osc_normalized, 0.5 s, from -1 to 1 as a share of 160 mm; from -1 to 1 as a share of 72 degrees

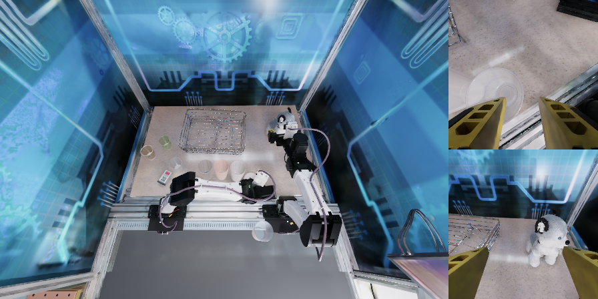R 350 -292 264, 97 8 -25, 8 -100 2, 93. L 114 -171 107, 55 -33 -77, -51 -86 1, 42. Camera -170 -1 953, 51 0 -86, 0 -100 0

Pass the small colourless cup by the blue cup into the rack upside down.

[0.000, 0.000, 0.000, 0.000, 0.000, 0.000, -1.00, 0.053, -0.037, -0.132, 0.002, 0.000, 0.001, 0.11]
